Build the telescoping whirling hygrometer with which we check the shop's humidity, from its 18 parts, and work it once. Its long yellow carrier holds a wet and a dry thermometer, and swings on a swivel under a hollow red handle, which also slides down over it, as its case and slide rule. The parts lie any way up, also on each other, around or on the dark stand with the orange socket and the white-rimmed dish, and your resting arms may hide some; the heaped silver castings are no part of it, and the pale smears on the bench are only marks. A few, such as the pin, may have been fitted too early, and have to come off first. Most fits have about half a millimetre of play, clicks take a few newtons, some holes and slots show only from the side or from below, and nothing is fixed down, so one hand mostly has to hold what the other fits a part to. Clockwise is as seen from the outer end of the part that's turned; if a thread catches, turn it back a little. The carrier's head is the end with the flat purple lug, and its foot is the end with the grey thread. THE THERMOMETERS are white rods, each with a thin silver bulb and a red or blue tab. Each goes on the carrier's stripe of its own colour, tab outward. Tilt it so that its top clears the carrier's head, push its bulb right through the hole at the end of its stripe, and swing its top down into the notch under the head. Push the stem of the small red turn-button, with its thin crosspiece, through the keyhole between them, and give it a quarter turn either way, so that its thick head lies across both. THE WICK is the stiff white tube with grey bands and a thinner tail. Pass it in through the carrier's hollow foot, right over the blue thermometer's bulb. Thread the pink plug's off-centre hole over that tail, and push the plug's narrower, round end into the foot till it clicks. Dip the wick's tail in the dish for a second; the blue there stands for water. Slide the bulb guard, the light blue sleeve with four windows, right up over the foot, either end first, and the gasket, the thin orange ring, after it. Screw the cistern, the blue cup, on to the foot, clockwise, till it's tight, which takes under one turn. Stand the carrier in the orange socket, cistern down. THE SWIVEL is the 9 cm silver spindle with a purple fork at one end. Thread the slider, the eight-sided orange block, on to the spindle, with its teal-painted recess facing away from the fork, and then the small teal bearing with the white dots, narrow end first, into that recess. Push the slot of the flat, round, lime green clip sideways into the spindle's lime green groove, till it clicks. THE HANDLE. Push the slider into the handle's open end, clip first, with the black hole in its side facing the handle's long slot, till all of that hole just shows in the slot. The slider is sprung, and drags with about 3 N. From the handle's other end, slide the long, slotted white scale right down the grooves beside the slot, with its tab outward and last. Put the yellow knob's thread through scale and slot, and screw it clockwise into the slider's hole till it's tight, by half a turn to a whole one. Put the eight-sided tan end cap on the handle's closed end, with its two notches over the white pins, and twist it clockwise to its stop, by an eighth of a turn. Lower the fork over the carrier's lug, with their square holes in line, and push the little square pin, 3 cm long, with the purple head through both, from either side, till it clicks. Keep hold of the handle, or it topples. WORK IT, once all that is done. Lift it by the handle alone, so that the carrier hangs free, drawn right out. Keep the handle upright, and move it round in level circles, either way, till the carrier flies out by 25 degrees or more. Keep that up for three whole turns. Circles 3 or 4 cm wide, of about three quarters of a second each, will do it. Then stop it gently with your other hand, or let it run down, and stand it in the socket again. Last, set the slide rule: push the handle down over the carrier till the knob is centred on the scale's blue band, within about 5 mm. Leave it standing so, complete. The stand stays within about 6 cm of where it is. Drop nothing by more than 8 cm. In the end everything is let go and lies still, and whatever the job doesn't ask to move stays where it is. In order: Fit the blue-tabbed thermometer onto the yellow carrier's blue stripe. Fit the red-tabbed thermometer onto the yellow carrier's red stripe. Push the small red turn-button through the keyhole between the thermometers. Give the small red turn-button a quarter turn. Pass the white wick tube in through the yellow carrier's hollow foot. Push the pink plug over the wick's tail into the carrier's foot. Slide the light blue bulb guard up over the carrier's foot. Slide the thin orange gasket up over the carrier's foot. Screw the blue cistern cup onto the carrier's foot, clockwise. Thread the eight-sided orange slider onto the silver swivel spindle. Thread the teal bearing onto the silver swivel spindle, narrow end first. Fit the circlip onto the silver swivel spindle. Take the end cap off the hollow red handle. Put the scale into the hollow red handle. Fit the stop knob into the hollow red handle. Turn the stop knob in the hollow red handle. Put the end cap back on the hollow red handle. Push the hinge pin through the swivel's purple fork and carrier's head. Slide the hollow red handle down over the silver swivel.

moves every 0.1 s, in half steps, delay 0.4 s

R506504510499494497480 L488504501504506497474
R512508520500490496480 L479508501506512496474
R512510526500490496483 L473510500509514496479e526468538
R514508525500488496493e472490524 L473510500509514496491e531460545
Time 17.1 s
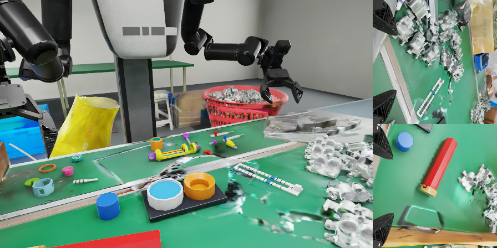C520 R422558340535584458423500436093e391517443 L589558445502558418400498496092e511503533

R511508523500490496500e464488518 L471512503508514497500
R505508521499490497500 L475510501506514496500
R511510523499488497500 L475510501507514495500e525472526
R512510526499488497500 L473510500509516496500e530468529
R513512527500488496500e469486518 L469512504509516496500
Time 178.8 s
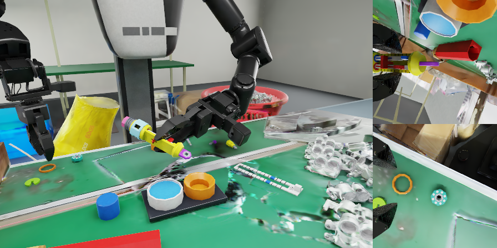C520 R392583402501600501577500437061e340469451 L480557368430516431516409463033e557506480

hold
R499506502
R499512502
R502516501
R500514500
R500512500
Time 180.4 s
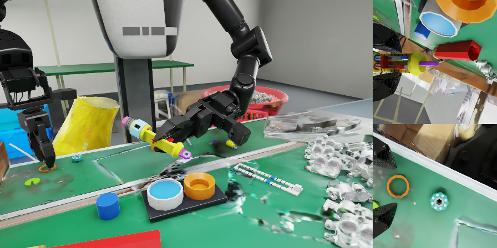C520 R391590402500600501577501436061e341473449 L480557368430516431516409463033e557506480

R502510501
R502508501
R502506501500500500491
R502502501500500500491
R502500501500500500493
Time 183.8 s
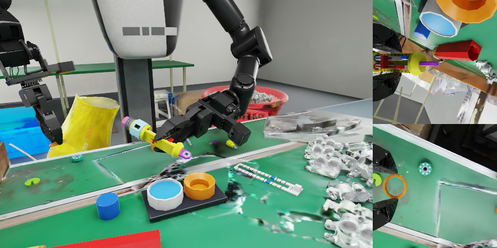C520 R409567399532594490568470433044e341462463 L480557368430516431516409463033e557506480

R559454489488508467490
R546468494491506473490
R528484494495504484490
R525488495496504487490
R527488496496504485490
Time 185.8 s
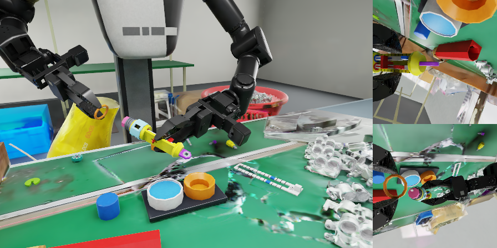C520 R445544391580546462516422439044e350472474 L480557368430516431516409463033e557506480

R519502494498502490490
R516502495497502492490
R513502496496502494490
R512504495
R512504495
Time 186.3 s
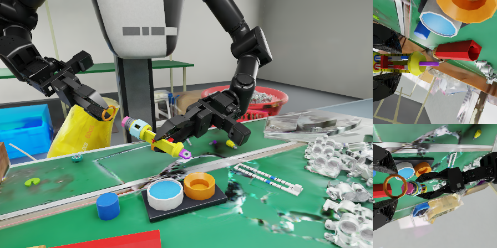C520 R451544389584536459506419441044e352478473 L480557368430516431516409463033e557506480

R512504495
R509504496501500498490
R507502495
R507502495
R509502496498500499490
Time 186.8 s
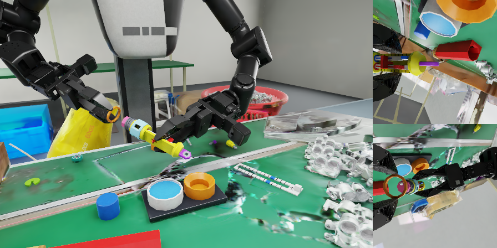C520 R454545388584533458503418443044e354482472 L480557368430516431516409463033e557506480

R506504496
R506504496
R507504495
R506504496501500498490
R506504496
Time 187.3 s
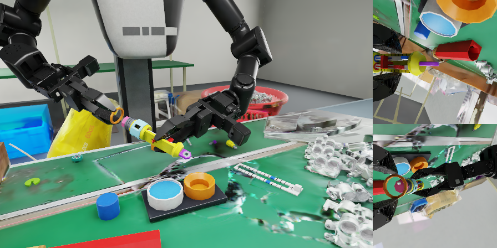C520 R456546387585532458502418443044e355484471 L480557368430516431516409463033e557506480

R508502497
R509502496
R504502496
hold
hold
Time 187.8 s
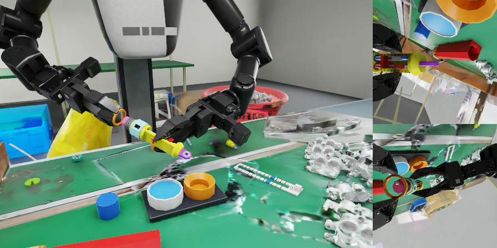C520 R458546386585531458501418443044e356486470 L480557368430516431516409463033e557506480

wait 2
R507504495500502500490
R513506491
R514504494
R513506493
R513506493
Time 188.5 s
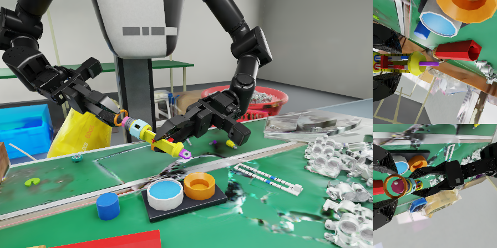C520 R459547385585531457501418443044e357487470 L480557368430516431516409463033e557506480

R514504494
R512504495499502502490
R510504494
R511500496
R512500495
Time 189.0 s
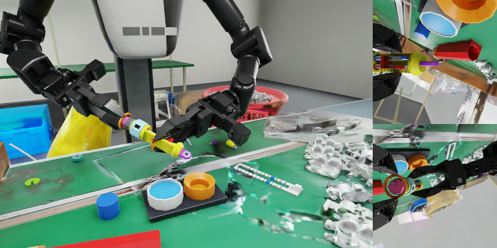C520 R462548383585531457501418443044e359490469 L480557368430516431516409463033e557506480

R511502496
R508502497
R508502497
R507502499 L496498503
R507502499 L494498504
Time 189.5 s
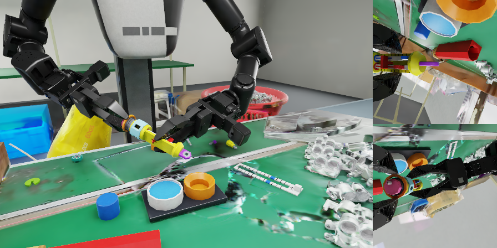C520 R464549382584532456501418443044e360492469 L481557368430516431516409463033e557506480

R508504497
R508504497
R508502497
R508502497
R508504497
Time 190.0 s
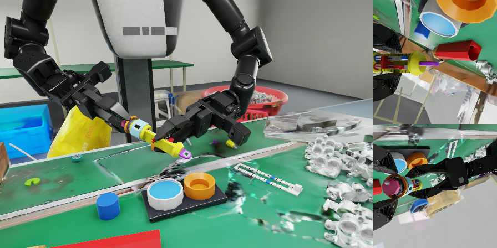C520 R466550381584532456501418443044e361493468 L480557368429515431516409463033e557506480

R508504497
R505502498
hold
hold
hold
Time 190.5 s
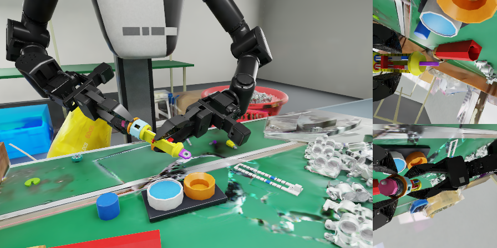C520 R468550380584532456501418443044e362495467 L480557368430516431516409463033e557506480

R502500501500498500514
R502500501500498500510
R500498500501500498507
R497500501
hold
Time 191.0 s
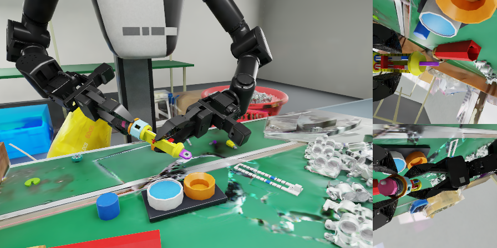C520 R468550380584532456501418443045e363495467 L480557368430516431516409463033e557506480

hold
hold
hold
hold
R491496504
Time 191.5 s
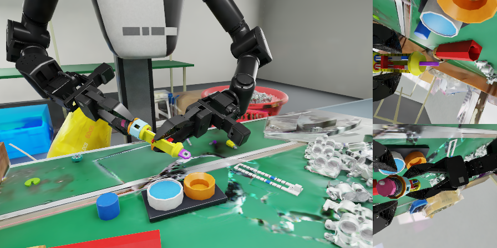C520 R468550380584531456501418443052e362495467 L480557368429515431516409463033e557507480

R485494508
R479492512
R476490512
R474490512
R474490512501500503500
R482492509
R479494505504500504500
R474494503509498504500
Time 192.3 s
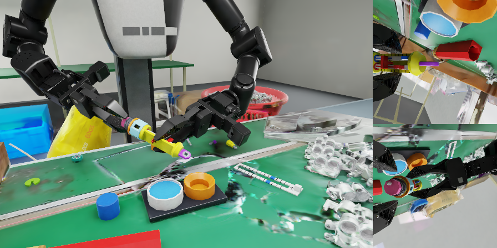C520 R463548383584531456500418442052e359491469 L480557368429515431516409463033e557507480

R470494501510498507500
R471494499510500507500
R478492500508500506500
R478496495509500509505
R476498490512500511505
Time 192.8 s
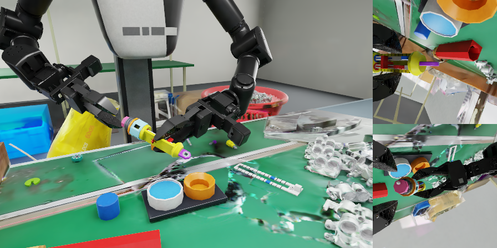C520 R457547384583537459504422438052e356486470 L480557368429515431516409463033e557507480

R475496487514500512500
R479496489512498511500
R483498485512500511500
R484504478513502513500
R488502476513502513500
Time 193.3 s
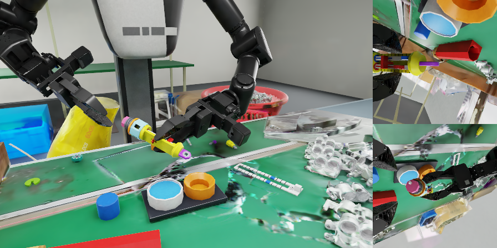C520 R450547383580549464510430429056e352482469 L480557368429515431516409463033e557506480

R493498479509500509500
R496500478508500511505
R493506474511502514505
R498502472510502512500
R499504475510502512500
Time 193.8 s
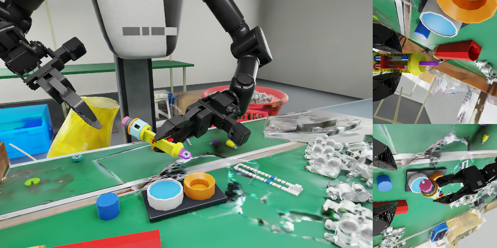C520 R446548379573561470517441421057e350482464 L480557368429515431516409463033e557506480

R501506476510502512500
R505506476508502511500
R506508474508502511500
R506510474509502513500
R506504483504500509500
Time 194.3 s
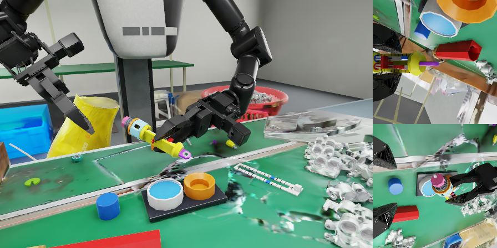C520 R443551372564573475522452415061e350486456 L480557368429515431516409463033e557506480

R512504486504500506500
R507514481508502511500
R510516476507502513500
R510514476507502513500
R511512483506502510500
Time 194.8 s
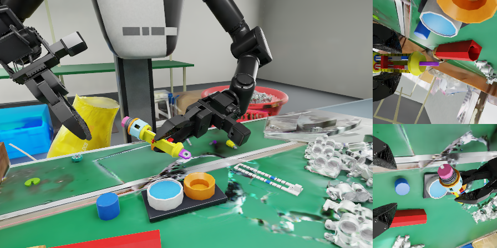C520 R443554367555581479524461411061e351491445 L480557368429515431516409463033e557506480

R511512483504502511500
R513518484505502512500
R515518483507502513500
R513518482506502514500
R513514484504502511500
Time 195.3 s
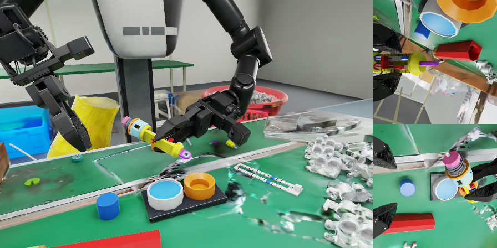C520 R444559362545588484525470408061e355496434 L480557368429515431516409463033e557506480

R513516487506502510500
R513520487507502513500
R519520485504502513500
R520522488507502513500
R516518490506502510500
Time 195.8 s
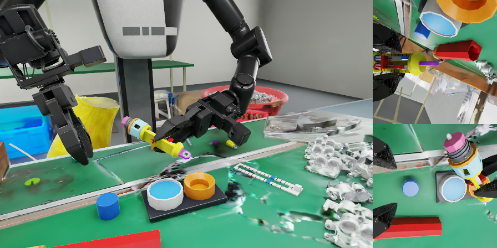C520 R446564359534593488526479406061e362500423 L480557368429515431516409463033e557506480

R514516489504502511500
R514518494504502511500
R516518495504502511500
R513516496504502509500
R515514496504502509500
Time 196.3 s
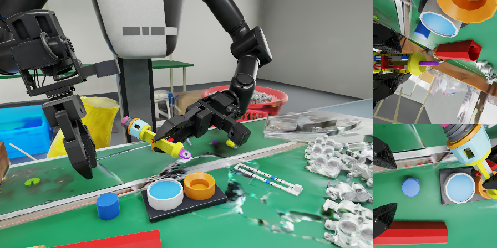C520 R448569355522597492525487404061e371504414 L480557368429515431516409463033e557506480

R512514495504502509500
R513510497504500506500
R508508497502500505500
R509510500502500505500
R509510500502502505500e513494478
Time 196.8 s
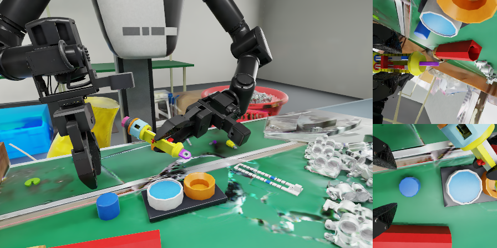C520 R451574354513599496524493403061e378506408 L480557368429515431516409463033e557506480

R509508500503502504500e513492475
R506506496502500505500
R504508497
R509508500501500503500
R509506500502500505500
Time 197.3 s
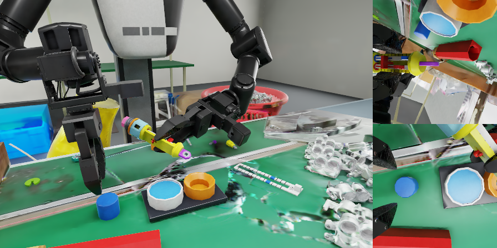C520 R452576354509600498523496403061e383506404 L480557368429515431516409463033e557506480

R509506500e513492478
R507506499501500503500e511490479
R504506497502500505500
R505506498502500505500
R509506500500500504500
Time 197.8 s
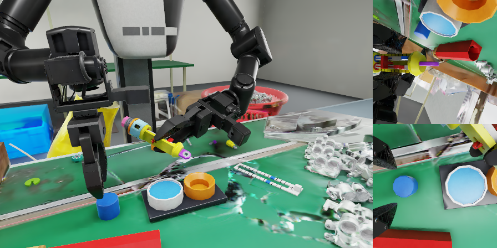C520 R453578354505600499523498403061e385505401 L480557368429515431516409463033e557506480

R506508501502500505500
R506504501
R505500498e502492487
R504500500e499492488
hold
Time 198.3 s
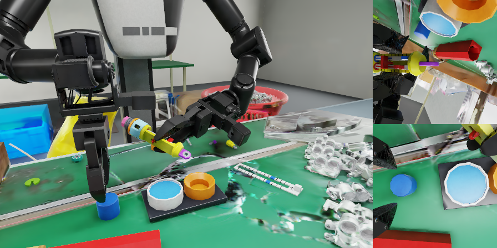C520 R454580353500600501523501403061e388504398 L480557368429515431516409463033e557506480

hold
hold
hold
R502506501
R501512503
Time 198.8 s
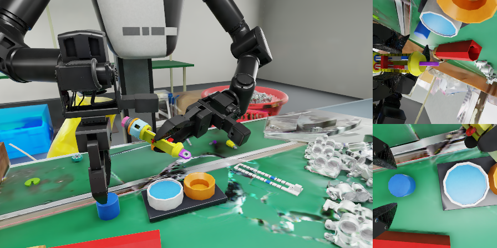C520 R454580353500600501523501403061e389504396 L480557368429515431516409463033e557506480

R500516504
R501516503
R502514501
R501512503
R501510503e498496495
R501510503e499494493
R498508499
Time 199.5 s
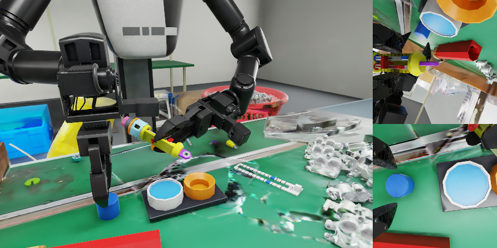C520 R454583353500600501523501403061e390504397 L480557368429515431516409463033e557506480

R496510498
R498510499
R499510502
R501510503
R501510503
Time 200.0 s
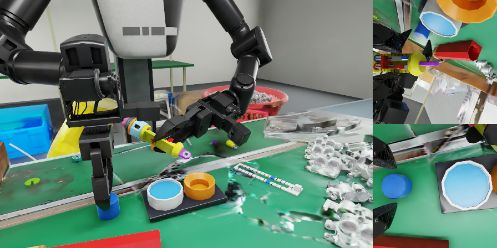C520 R454585353500600501523501403061e390504397 L480557368429515431516409463033e557506480

R502510501
R502510501
R501510503
R501506503503500499492
R501502503503500499492
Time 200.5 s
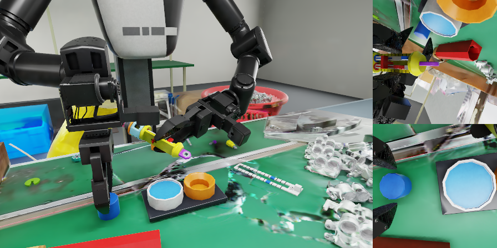C520 R454587353500600501523501403061e390504397 L480557368429515431516409463033e557506480

R500500500500500500494
hold
hold
hold
hold
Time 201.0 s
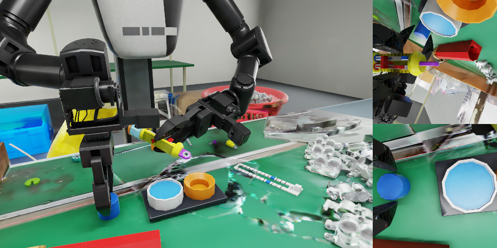C520 R454589354500600502523502403055e391505397 L480557368429515431516409463033e557506480

R500500500500500500476
R501500498500500500476
R501500498500500500482
R500500500500500500485
R500500500500500500485
R500500500500500500485
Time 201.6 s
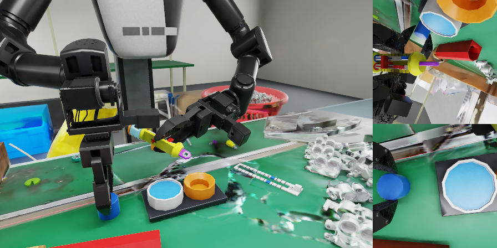C520 R454589354500600501523502403047e390505397 L480557368429515431516409463033e557506480

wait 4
R498472504498500495490
R497444505496500491490
R489440508490502479490
R486450515486502470490
R475460528485502468490
R477462533485502468490
R470466541487502469490
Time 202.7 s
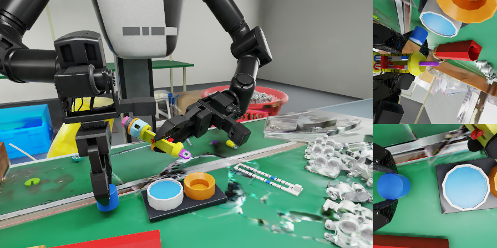C520 R455580354508600497523495403046e382503401 L480557368429515431516409463033e557506480

R468470546487500469490
R469480540489502477490
R470488532493502487490
R480490526495500488490
R483488525493500487490
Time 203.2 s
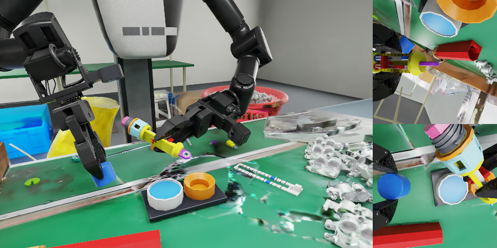C520 R451571361535592484519477405046e363499418 L480557368429515431516409463033e557506480

R481492520494500490490
R484492523496500491490
R487490522495500488490
R487490527494500486490
R483492525493502487490
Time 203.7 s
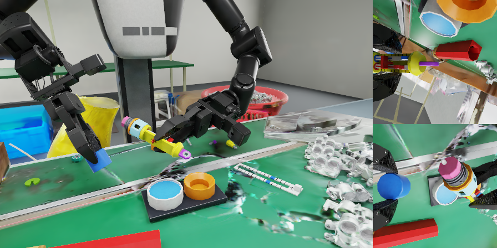C520 R447567369549584477514467407046e350490436 L480557368429515431516409463033e557506480

R482496522496502491490
R487494522496500491490
R487490522494500490490
R487490527495500488490
R487492527493500487490
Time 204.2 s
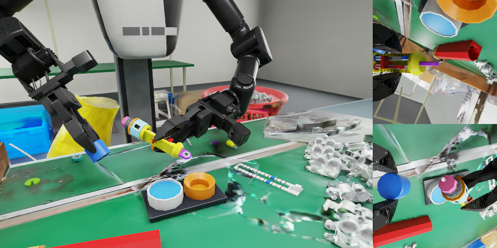C520 R445564374558577473510460409046e346484446 L480557368429515431516409463033e557506480

R488496519496502491490
R490486529492500485490
R495468540484500474490
R502468541483500471490
R518464531485500472490
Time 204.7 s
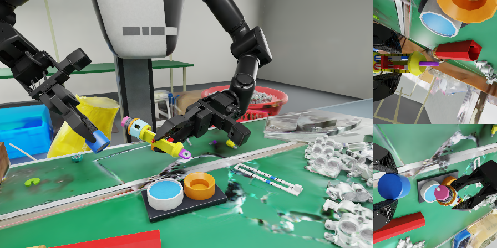C520 R443560380567567468505453412046e344477456 L480557368429515431516409463033e557506480

R539452520482502473490
R551446514480502472490
R535466506452484503490
R509494500419468536490
R500496496410464546490
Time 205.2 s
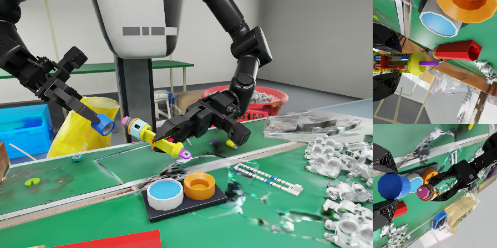C520 R447550387580544460493440420046e344473462 L480557368429515431516409463033e557506480

R500496496410466546490
R501494498410466544490
R502496501410464546490
R504496502410464546490
R503496504412464545490
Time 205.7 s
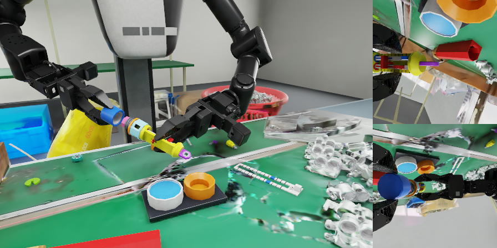C520 R452545389584534457527406478046e346475465 L480557368429515431516409463033e557506480

R503498504412464545490
R504498506412464545490e503502504
R502502505412464545490e503504499
R500502500412466545490
R500502500449480526490
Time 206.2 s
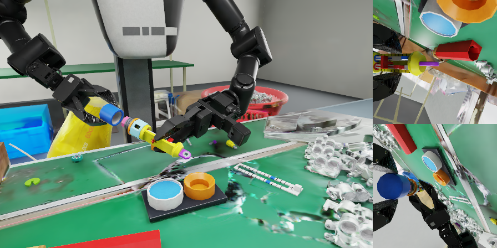C520 R452545388583533456555446563046e346474466 L480557368429515431516409463033e557506480

R501502503488494505490e493498487
R500500500e495496488
hold
hold
hold
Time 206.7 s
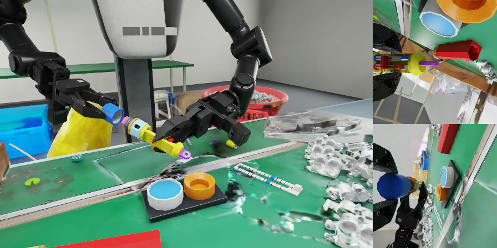C520 R452545389584533456545504589046e346474466 L480557368429515431516409463033e557506480

R504500497
R506502496
R507502495
R507504495e489502472
R507504495e488500467
R509504500499498497490
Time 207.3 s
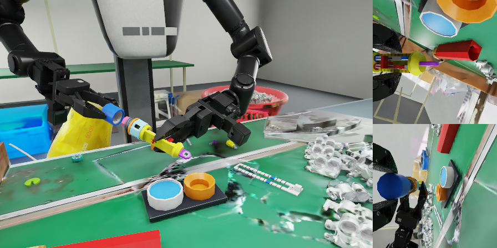C520 R453545389584533456545504589046e346474464 L480557368430515431516409463033e557506480

R508502497
R506504496e494502477
R507502495e491500473
R508504497
R508504497
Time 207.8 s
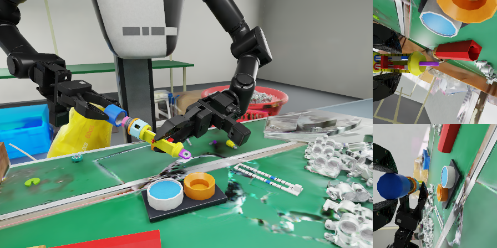C520 R455546387584532456545504589046e344475459 L480557368430515431516409463033e557506480

R506504496
R506504496e496502478
R507504495e494502472
R508504497
R508504497
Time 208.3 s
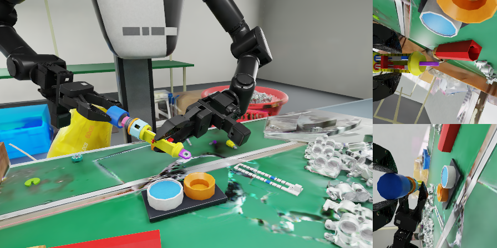C520 R456546386584531456545504589046e344476456 L480557368430515431516409463033e557506480

R505504498
R506504496e497502479
R506504496e496502476
R508504497
R508504497
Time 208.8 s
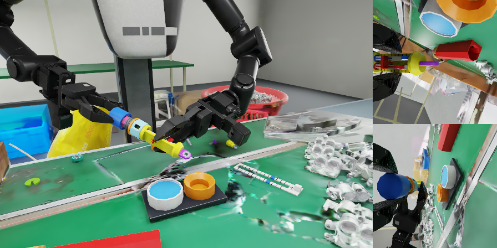C520 R458547386584531456545504589046e344477452 L480557368430515431516409463033e557506480

R506504496
R507502495e498504481
R506504496e498502477
R508504497
R508502497
